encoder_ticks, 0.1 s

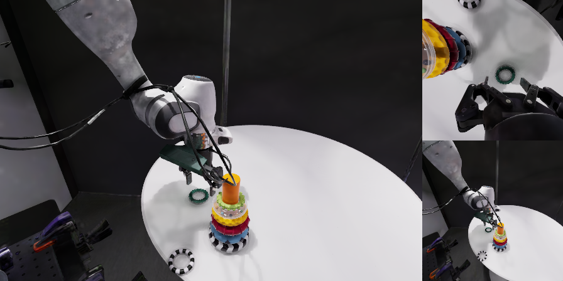R joints -11 25 4 -128 -3 153 -17, 536 -69 37, 0 1 -100, -21 98 1, 88. Camera 193 -486 503, 60 64 -48, 73 -68 0
1920,2328,2088,587,2016,3794,1859,88

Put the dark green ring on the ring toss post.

1934,2349,2082,588,2008,3814,1879,88
